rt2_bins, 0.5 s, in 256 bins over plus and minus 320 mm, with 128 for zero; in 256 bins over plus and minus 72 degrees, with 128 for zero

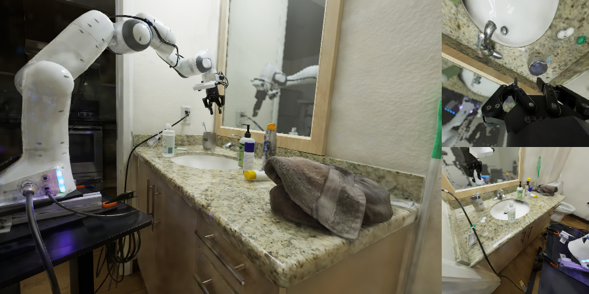R 801 -31 230, 25 -9 -96, -11 99 -12, 55. Camera -221 -821 208, 80 58 -14, 59 -80 6

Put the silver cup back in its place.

0 128 128 127 128 128 128 1
